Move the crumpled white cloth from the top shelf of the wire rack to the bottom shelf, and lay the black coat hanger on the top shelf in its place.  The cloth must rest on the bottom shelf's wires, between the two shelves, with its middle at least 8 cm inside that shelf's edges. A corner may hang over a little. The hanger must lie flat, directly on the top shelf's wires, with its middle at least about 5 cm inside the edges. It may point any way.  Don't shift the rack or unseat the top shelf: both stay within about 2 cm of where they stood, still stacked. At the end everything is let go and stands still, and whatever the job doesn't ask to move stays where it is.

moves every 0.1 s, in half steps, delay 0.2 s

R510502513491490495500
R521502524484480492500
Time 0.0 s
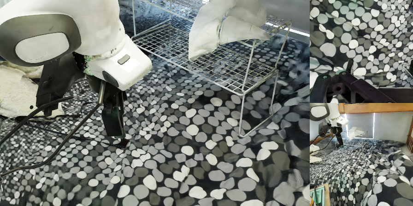C535 R482615400511595528500471596088e364555334

R540504551469460482500
R559502571459446478500
R569502589453434476500
R574502597452430477500
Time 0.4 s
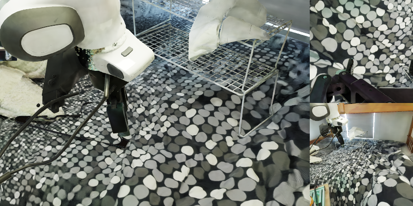C535 R484616404515597518484484597088e369553336

R576502601452426477500
R574500602450424479500
R570500601451424481500
R567500600453424480500
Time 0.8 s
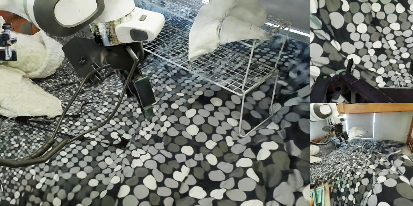C535 R493618417525597499451514586088e382548343

R564500599454424482500
R562500598454424482500
R558498599452424483500
R556498600453424485500
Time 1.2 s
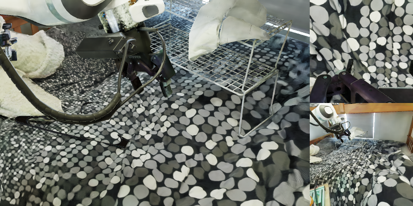C535 R500620430538591486426539554088e396545349

R552500602453426485500
R549500599453426485500
R545502598451426486500
R540502598451428486500
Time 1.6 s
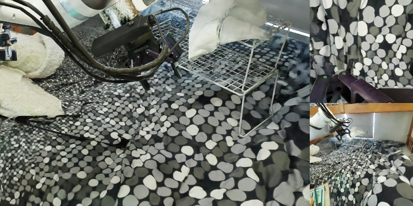C535 R506621444554582482418556511088e408545354

R534502599449428486500
R528502599448428484500
R524502600448430484500
R520504602447430483500
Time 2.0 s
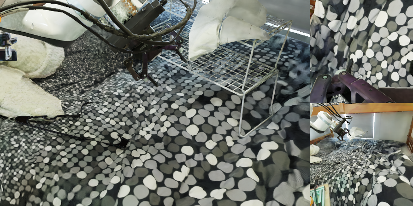C535 R511623457568572486428560465088e420547359

R518504603447430481500
R516504603448430478500
R513504605448430478500
R510506608450430477500
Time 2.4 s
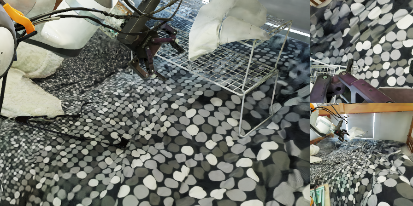C535 R513625471578562495455552428088e428550364

R505506612450430477500
R504508615449430476500
R502510616450430473500
R500512617452430472500
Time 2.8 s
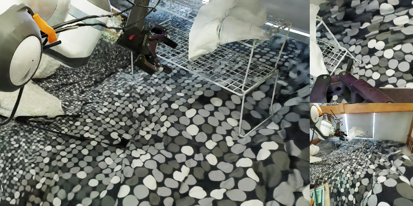C535 R512627485585552509491532406088e434554368

R498512617451430470500
R495512619452430468500
R491512620451430466500
R488512619453430463500
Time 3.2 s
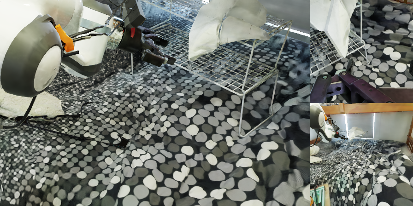C535 R511630500585544528529506404088e439558373

R493508589468452474500
R500502558481472486500
R504494535491486493500
R504488524496492495500
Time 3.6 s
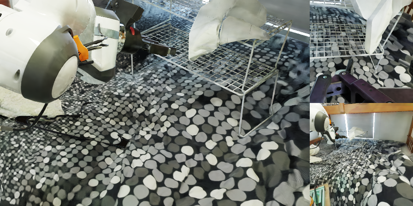C535 R509633512581539543552483416088e443562376

R503486518498494496500
R502488516
R503492514
R504496509
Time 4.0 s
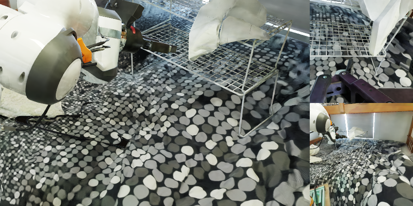C535 R509632514581539544554481418088e444563377

R502500506
hold
hold
hold
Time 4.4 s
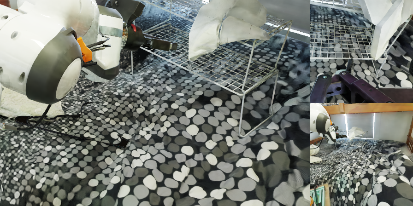C535 R510631515581538545555480419088e444563378

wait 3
R512504504502504499500
R525510509502508499500
R550520521503514497500
R570528530502520495500
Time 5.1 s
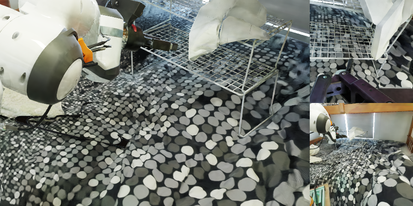C535 R511631516581538545555481418088e445565379

R580536536504522494500
R583538539503522497500
R579536539503518497500
R575530536501514497500
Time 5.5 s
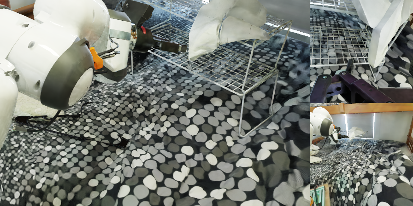C535 R520635519585536539548481414088e448571385

R570522530501510497500
R565518527501508497500
R551512520
R540508518
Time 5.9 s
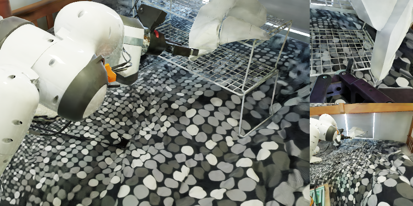C535 R530640524587535536544481412088e452580390

R523502514500502500460
R513498510500502500460
R507496506502502499460
R505496502503502501460
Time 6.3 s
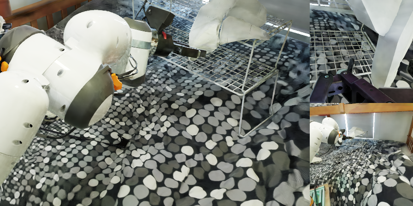C535 R534642526587535535543480412076e454585393

R504496500503502501460
R506496500501502502460
R503500501501500502460
R496504502501500502460
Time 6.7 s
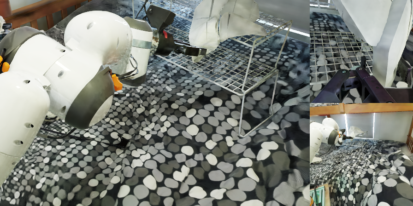C535 R535641526587534534542480412053e454585393

R494506502501500502460
R494504502
R494504502
R494502502
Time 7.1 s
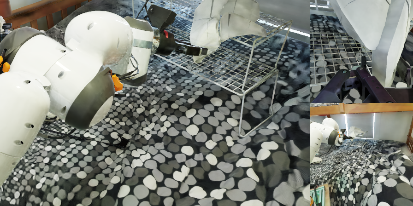C535 R536641526588534534542481411052e454586393

R494502502
R496502502
R496502502
R496502502
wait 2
R496488502
R494474502
R490444496510498503490
R484416487519496503490
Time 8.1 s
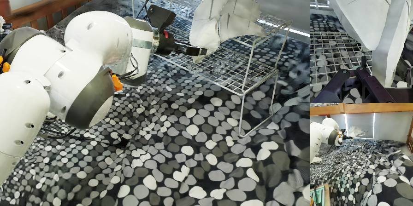C535 R535641526587535534542482411052e454585393

R478394477526492505490
R472386464528492506490
R466396438532494509490
R458408418534496510490
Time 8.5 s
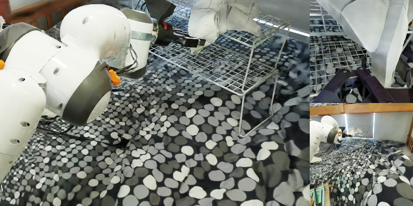C535 R533629528585533541545494411050e452580390

R447430388540498514490
R437444366543498515490
R426458346545498514490
R420466332545498516490
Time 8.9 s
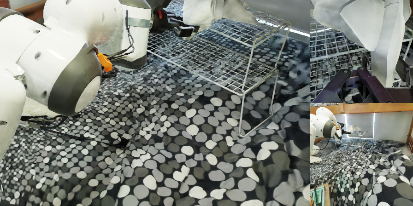C535 R525618523580531552549518414050e448568380

R418478332545500516490
R418486337545502516490
R426506362548504517490
R432522387550506516490
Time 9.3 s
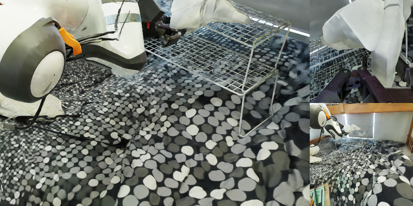C535 R513614508574525562548545425050e437555368

R445546423553506517490
R457560453554508517490
R468574479557510518490
R471582499559508517490
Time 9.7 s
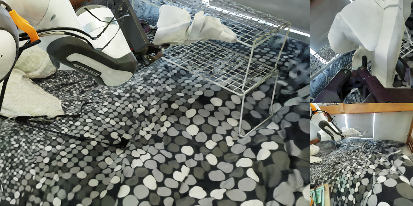C535 R502621498572519567539569439050e429550363

R474588515561506518490
R474592526561506518490
R478588531560504519490
R481582534557504518490
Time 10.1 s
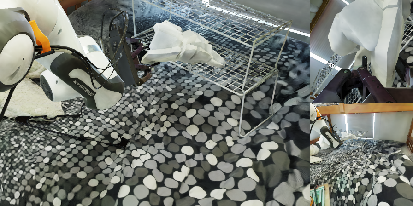C535 R497635500573508567527587460050e434554368

R490560534548502511490
R499540535540502507490
R509510527529500501490e523536536
R515490515518500497490e505516522
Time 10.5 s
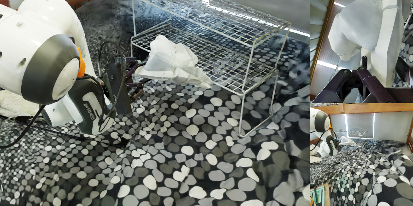C535 R492649505574500567517597481050e445563376

R516474507512500493490
R513464499510500492490
R511464495510500492490
R510468494508500493490
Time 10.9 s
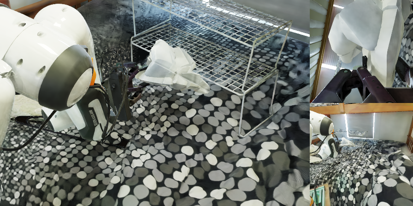C535 R492652508574499567515598485050e448567380

R508474493506500493490
R504480494504500494490
R500484494
R496492495
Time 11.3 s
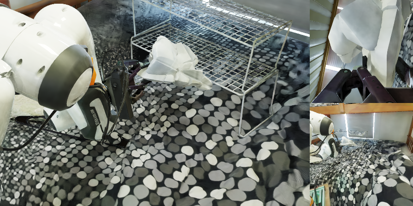C535 R494649508575495566517598488050e447567380

R496496495
R495500493
R497504493
R500504494
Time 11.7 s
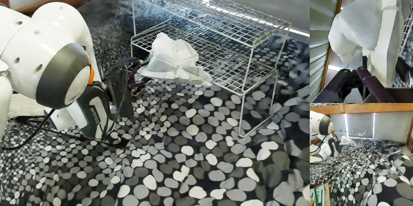C535 R494647508574494566518598489049e447566380

R500502496
hold
hold
hold
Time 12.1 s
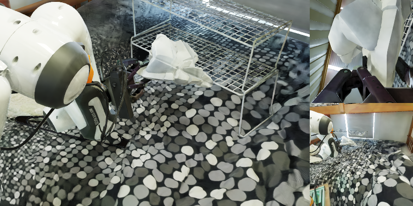C535 R494648507574494567518598489049e447566380

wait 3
R510506513
R517510525
R534520551502502499490
R546530576503502497490e522562558
R556546596e524580574
R560556605502502499490
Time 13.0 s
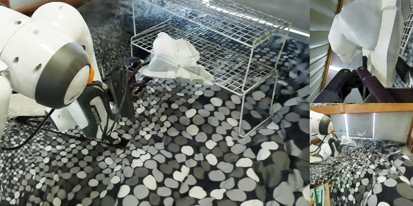C535 R497647509575491566520597490049e447568382

R564562608
R569566606
R576564601e513598575
R579560597e502596573
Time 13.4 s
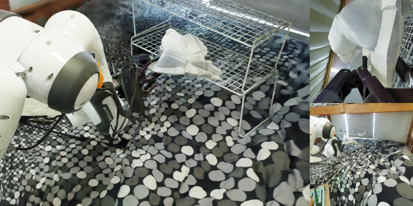C535 R504650521575488565521597493049e449577390

R575548594
R568538591
R568538587
R572540581e492600559
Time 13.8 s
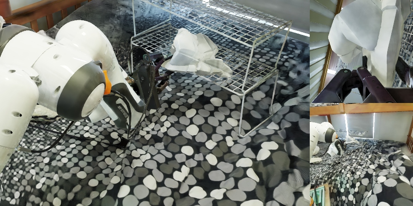C535 R515653531575488565522597493049e450586397

R574542580494502500490e486608562
R572540581494502500490
R562538578494500500490
R562540572490502497490
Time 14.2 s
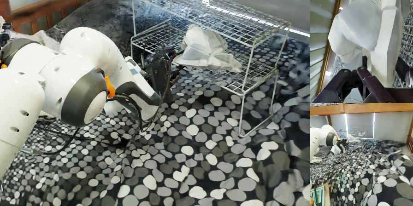C535 R524653540575489565522597492049e449595402

R563542559482504492490e490634545
R561542549477506490490e486638540
R544542538463504485490
R524542531454500478490
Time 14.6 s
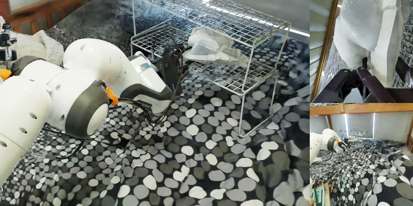C535 R533654547575491565523596487049e448606407

R514548518444498475490
R514552507439498473490
R513552501437498474490
R510552498436498475490
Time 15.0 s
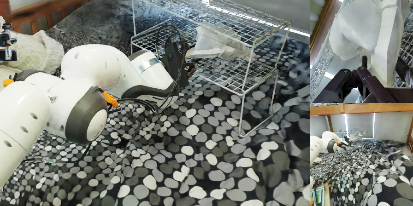C535 R535655550574497567534588466049e448612409

R507554497435498473490
R506554498433498473490
R503554497433496473490
R503554497435496473490
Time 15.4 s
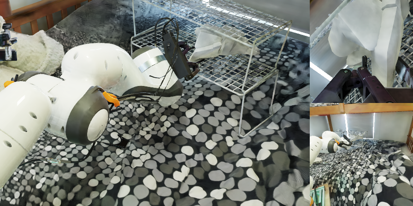C535 R537657548575507566545568442049e448612409

R504554498440494475490
R504554498443494478490
R501554502451492481490
R502554504456490483490
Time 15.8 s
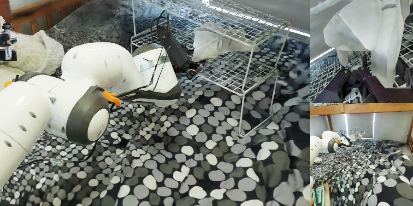C535 R538659547576516562552542426049e448613409

R502550504470492491540
R503546503481494495540
R503544503489494500539
R503542503492494501531
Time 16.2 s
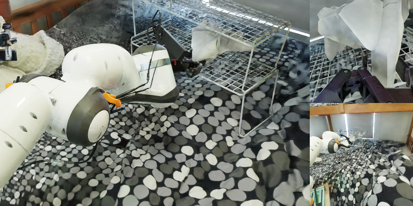C535 R537660547577520561556526421058e449614409

R503542503494496502522
R504542500494496502514
R504538500494498502505
R504526500
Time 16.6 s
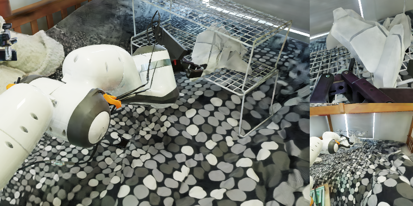C535 R537662547576521562557524422089e449615409

R503510503
R502498504
R499494503
R498494501
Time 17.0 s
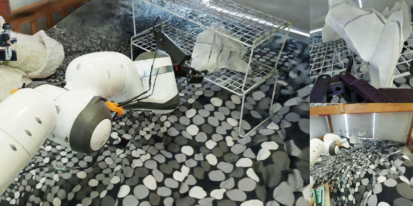C535 R538666547575522562557523421089e450619409

hold
hold
R488500492
R481498484
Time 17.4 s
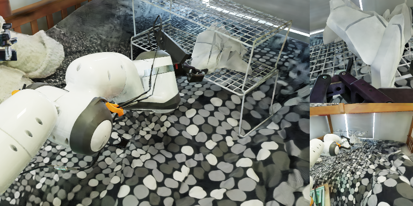C535 R538666548575522562558523422089e449618409

R461494468
R447484455
R441476440
R437470426498504496500e441336483
R437474415495502493500e437340478
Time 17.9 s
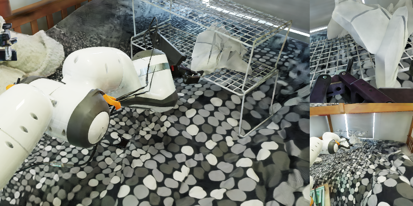C535 R532667547574523564559524423089e447611409

R440476406492502490500
R440478401489504489500
R442480401489504489500
R457480416494504492500
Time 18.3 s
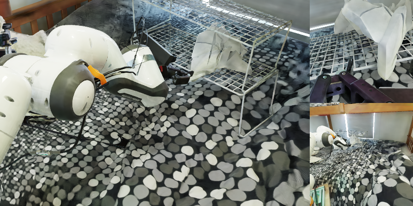C535 R523665541573523564561518423089e441597408

R475480433498504494500
R490480448
R498482458503504497500
R499484466505502496500
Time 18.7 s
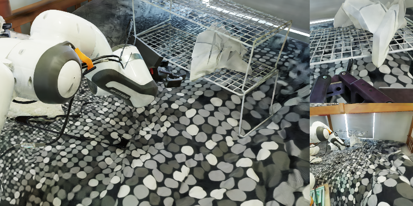C535 R518665535574525563561513422089e437588406

R499484470505502496500
R496490474
R494502479
R493512483
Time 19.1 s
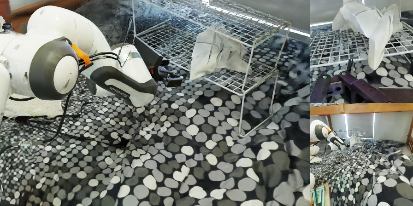C535 R518661533575521562561514422089e436585404

R495516489
R498514496
R501508502
R502502506
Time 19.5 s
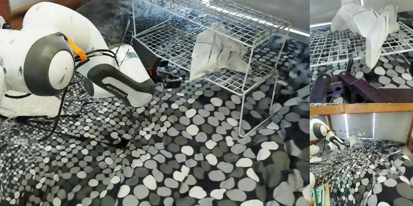C535 R517662530575522562561514422089e435583403

R502500506
R502500506
R494500492499508507500
R486498476498518516500
R469500450493534531500
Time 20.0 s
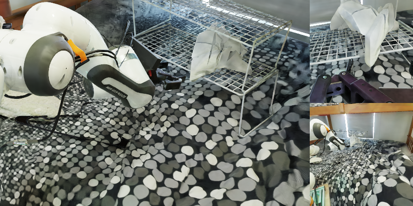C535 R517663530575522562560514421089e434582403

R451502427487544542500
R434508417483548553500
R421512413480548558500
R416522416479546560500
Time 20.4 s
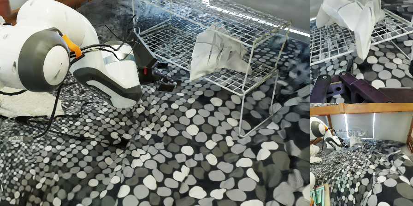C535 R513664523581538545539523411089e432578401

R413532419478542563500
R412542428478538567500
R413548436479534571500
R416552448484530576500
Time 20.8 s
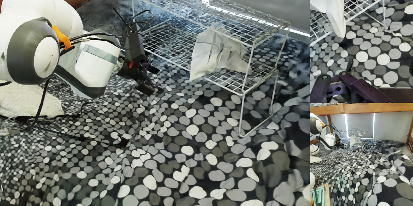C535 R500667512573565520507523403089e431572397

R417552456488526576500
R422554467493522578500
R424554479496520580500
R431558489501516582500
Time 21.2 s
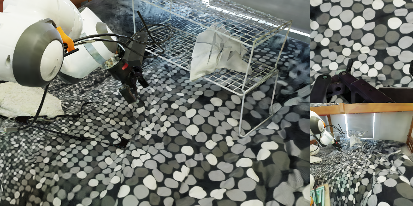C535 R487676503546589504482514403089e434571394

R433564499506514582500
R441570509513512583500
R448572515517510584500
R457568522523508582500
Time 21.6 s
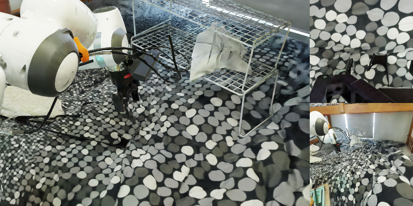C535 R476686497508600500467503406089e442573391

R466564527528508579500
R478552535533508569500
R488544539533508560500
R497534545535508553500
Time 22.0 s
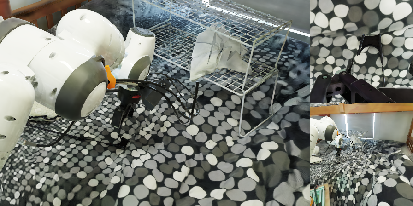C535 R469698494471595507461495408089e455581388

R500528548537508548500
R507512549531506535500
R513498547526504522500
R517486547522504511500
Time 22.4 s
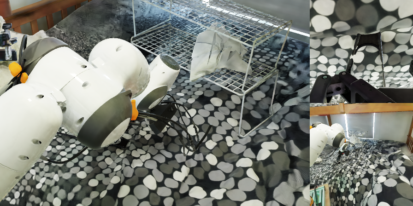C535 R466705494450585516459493409089e464589385

R514478546519502505500
R516476543517502504500
R519478540517502504500
R518486529514502503500
